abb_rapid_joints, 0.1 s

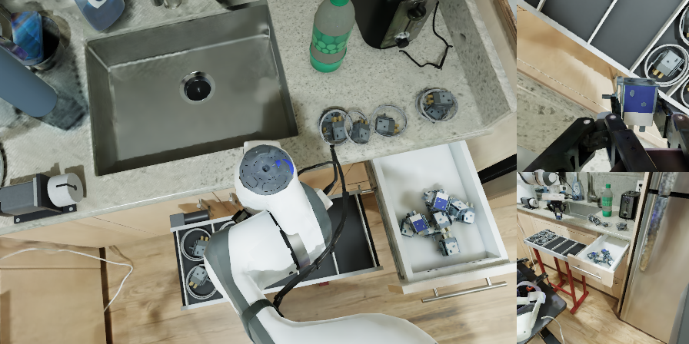R joints 1 21 19 -115 -7 138 -20, 583 218 58, 5 7 -100, -68 74 2, 36. Camera 444 181 850, 26 5 -97, -4 -100 -6
MoveAbsJ [1.2,21.5,19.2,-114.7,-6.6,138.3,-19.9], vmax, fine, tool0;
g_MoveTo 36.4;

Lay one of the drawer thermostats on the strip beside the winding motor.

MoveAbsJ [4.6,29.6,22.7,-103.0,-7.6,135.0,-28.7], vmax, fine, tool0;
g_MoveTo 0.0;
